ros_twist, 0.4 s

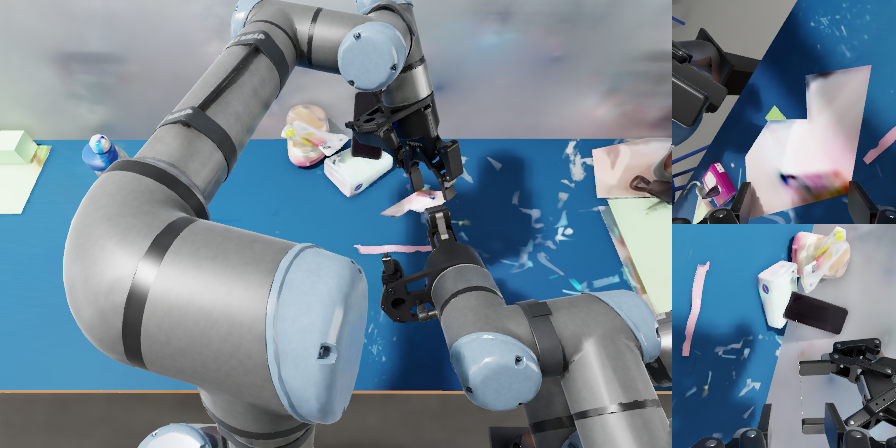R 335 -83 272, 83 2 -55, 53 26 81, 40. L 421 -95 235, -47 -32 -82, 61 55 -57, 69. Camera -19 59 913, 49 1 -87, 1 -100 -1

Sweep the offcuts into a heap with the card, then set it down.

right_twist: {linear: {x: 0.000, y: -0.001, z: 0.000}, angular: {x: 0.00, y: 0.01, z: 0.00}}
right_gripper: {position: 0.039}
left_twist: {linear: {x: 0.000, y: 0.000, z: 0.000}, angular: {x: 0.00, y: 0.00, z: 0.00}}
left_gripper: {position: 0.029}
